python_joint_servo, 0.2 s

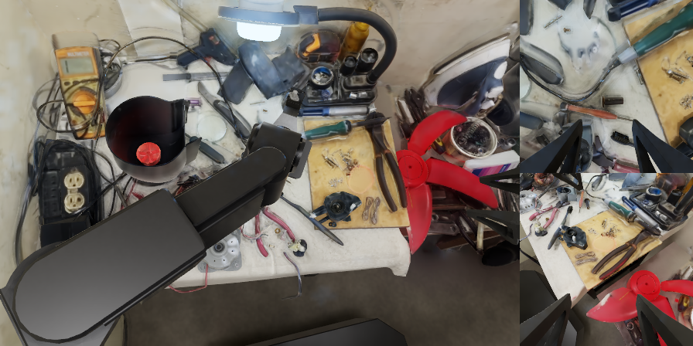R joints -47 80 42 -122 -88 8 48, 489 -260 159, 53 56 -64, 73 -69 0, 65. L joints 97 -21 -105 87 105 32 -54, 660 36 82, 32 -20 -93, -53 -85 0, 50. Torso joints 200. Base. Camera 396 176 716, 34 -14 -93, -22 -97 7
right.servo_j([-0.826, 1.391, 0.740, -2.122, -1.538, 0.134, 0.845])
right.gripper.move(0.065)
left.servo_j([1.692, -0.363, -1.832, 1.514, 1.830, 0.553, -0.938])
left.gripper.move(0.050)
torso.move(0.200)
base.move(0.000, 0.000, 0.000)

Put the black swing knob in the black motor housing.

right.gripper.move(0.066)
left.servo_j([1.692, -0.355, -1.832, 1.514, 1.829, 0.553, -0.937])
left.gripper.move(0.051)
base.move(0.000, 0.000, 0.001)
